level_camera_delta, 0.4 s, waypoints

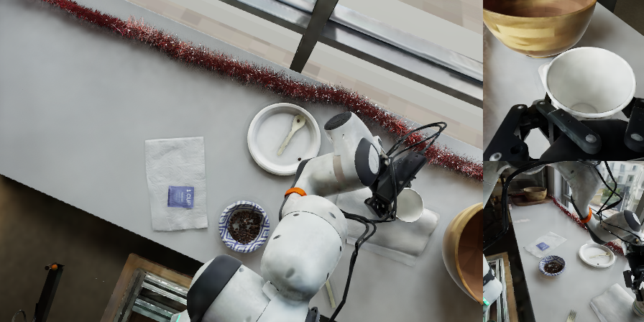R 441 945 -42, 64 51 -58, -66 -2 -75, 80. Camera 1065, 1 100 8, 100 -1 0

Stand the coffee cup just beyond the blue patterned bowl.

R328493522500528497501
